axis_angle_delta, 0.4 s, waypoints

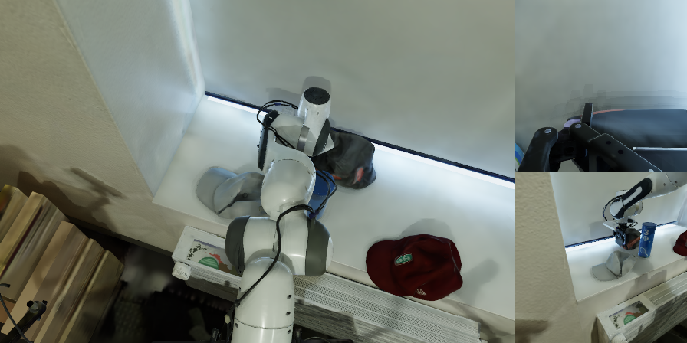R 748 -168 24, 0 0 -100, 94 -33 0, 88. Camera 49 4 1311, 45 -1 -89, 0 -100 1

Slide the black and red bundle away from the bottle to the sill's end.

position: -2.7 -9.8 0.0; rotation: 0.01 0.04 -1.00 5.7; gripper: 8.7
